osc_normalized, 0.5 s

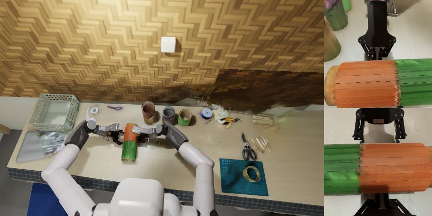R 463 117 42, 1 66 -75, 100 -2 0, 6. L 460 228 49, 1 -66 -75, -100 -1 0, 70. Camera 52 -47 1259, 48 0 -88, 3 -100 2

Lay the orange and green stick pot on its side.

[-0.010, -0.130, 0.066, 0.002, 0.004, 0.006, -0.31, -0.036, 0.069, 0.063, -0.005, 0.002, -0.005, -0.32]
